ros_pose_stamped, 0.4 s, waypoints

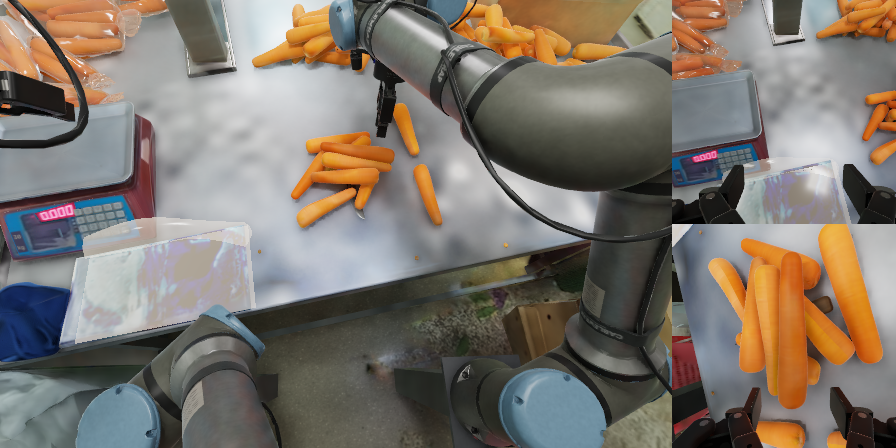R 592 -124 114, -48 11 -87, 87 -9 -49, 65. L 373 364 431, 47 1 -88, 0 -100 -1, 87. Camera 76 1 752, 39 -1 -92, -3 -100 0
right_pose: {position: {x: 0.5920, y: -0.1239, z: 0.1142}, orientation: {x: -0.722, y: -0.642, z: 0.150, w: 0.208}}
right_gripper: {position: 0.0651}
left_pose: {position: {x: 0.3729, y: 0.3638, z: 0.4307}, orientation: {x: -0.970, y: 0.003, z: -0.243, w: 0.004}}
left_gripper: {position: 0.0872}

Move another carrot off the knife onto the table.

right_pose: {position: {x: 0.5636, y: -0.1184, z: 0.0636}, orientation: {x: -0.722, y: -0.641, z: 0.153, w: 0.212}}
